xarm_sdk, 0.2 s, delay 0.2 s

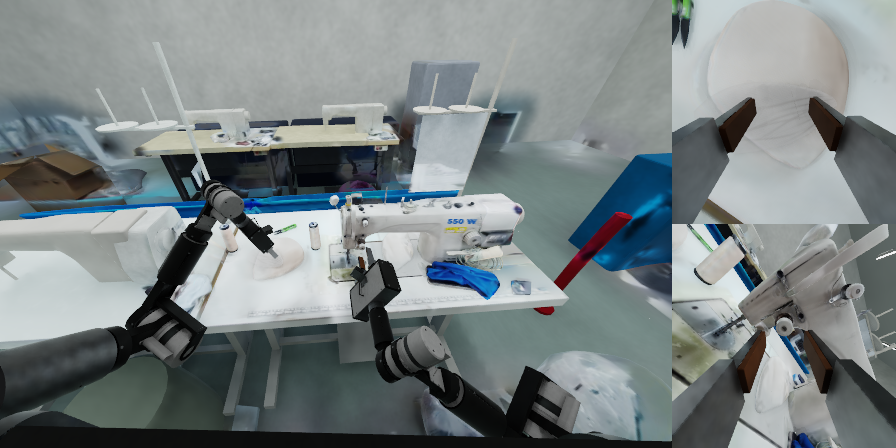R 601 -69 121, 100 8 0, 4 -50 87, 34. L 690 246 54, 24 -24 -94, -71 -70 0, 48. Base. Head 0 37. Camera 126 -4 604, 79 3 -61, 2 -100 -2
right.set_servo_cartesian([601.3, -69.4, 120.7, 90.2, -30.0, 94.5])
right.set_gripper_position(386)
left.set_servo_cartesian([690.5, 245.5, 53.6, -179.8, -20.1, -45.6])
left.set_gripper_position(556)
base.move(0.0, 0.0, 0.0)
head.move(0.0, 37.2)

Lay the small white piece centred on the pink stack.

right.set_servo_cartesian([601.2, -69.5, 120.4, 90.2, -30.1, 94.5])
right.set_gripper_position(385)
left.set_servo_cartesian([690.6, 245.0, 50.0, -179.8, -20.1, -45.6])
left.set_gripper_position(548)
